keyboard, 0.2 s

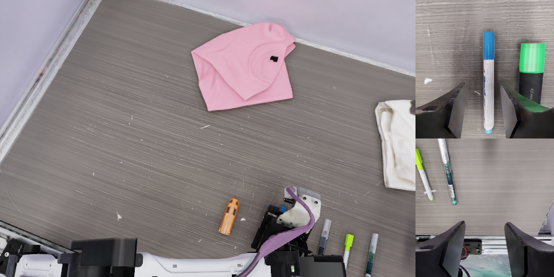R 409 594 -40, 6 99 16, 94 0 -33, 50. L 142 715 49, 20 78 60, 94 2 -34, 41. Camera 740, 0 94 34, 100 1 0

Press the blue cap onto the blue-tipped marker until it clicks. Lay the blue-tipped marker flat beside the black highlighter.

R> s2 L> a5 r29 s3
